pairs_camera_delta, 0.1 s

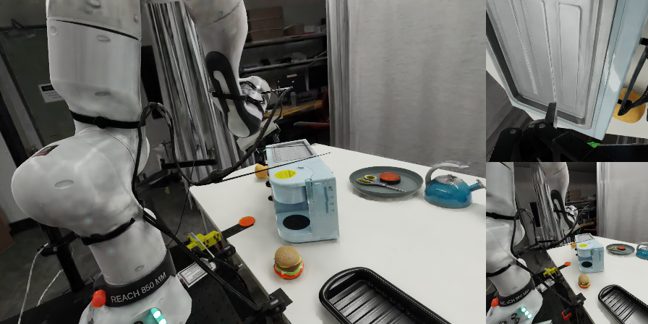R 100 -59 935, 53 50 69, -82 53 24, 88. Camera 492, -18 -93 -32

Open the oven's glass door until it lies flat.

position x=+11 y=+3 z=+5 rotation rx=-0.7 ry=+0.7 rz=-0.6
